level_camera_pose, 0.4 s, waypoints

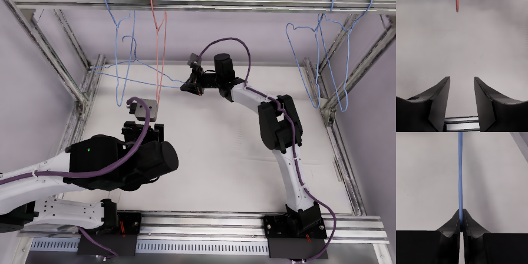R -59 731 622, -96 22 17, 18 -1 98, 4. L -121 549 286, 7 50 86, 100 2 -9, 35. Camera 853, 0 87 49, 100 0 0
R485683406404522517518499598004 L470637321507550586600502491035

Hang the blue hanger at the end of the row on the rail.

R487682406403521516516498599000 L470637321507550586600502491036
